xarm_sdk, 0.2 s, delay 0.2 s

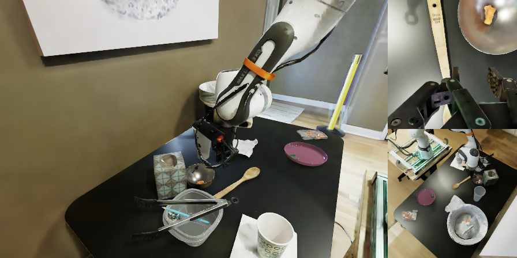R 537 83 109, 0 6 -100, 94 -34 -2, 42. Camera 224 581 567, 60 -65 -47, -75 -66 -3
arm.set_servo_cartesian([537.3, 82.7, 109.4, -178.8, -3.3, 70.1])
arm.set_gripper_position(402)

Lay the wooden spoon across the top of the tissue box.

arm.set_servo_cartesian([497.9, 60.2, 106.2, -179.7, -0.8, 77.0])
arm.set_gripper_position(408)
